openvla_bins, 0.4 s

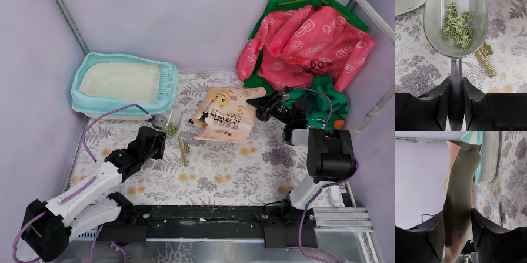R 207 -110 936, -74 -54 39, 10 49 86, 36. L -142 54 926, 29 -32 90, 94 28 -20, 18. Camera 959, -2 -51 -86

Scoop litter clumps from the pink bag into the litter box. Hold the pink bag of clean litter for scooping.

127 135 141 119 120 131 0 118 92 131 125 115 102 0
